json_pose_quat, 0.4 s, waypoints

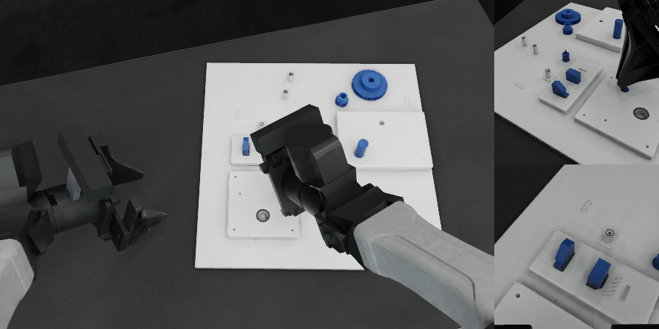R 456 -126 38, 71 19 -68, 25 -97 -1, 9. L 471 76 90, 25 -88 -41, -96 -28 1, 73. Camera 169 6 763, 42 -11 -90, -27 -96 -1
{"right": {"position": [0.456, -0.126, 0.038], "rotation": [0.054, -0.908, -0.117, -0.399], "gripper": 0.009}, "left": {"position": [0.471, 0.076, 0.090], "rotation": [0.329, 0.673, -0.503, 0.432], "gripper": 0.073}}

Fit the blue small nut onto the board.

{"right": {"position": [0.451, -0.128, 0.035], "rotation": [0.064, -0.876, -0.117, -0.463], "gripper": 0.000}}
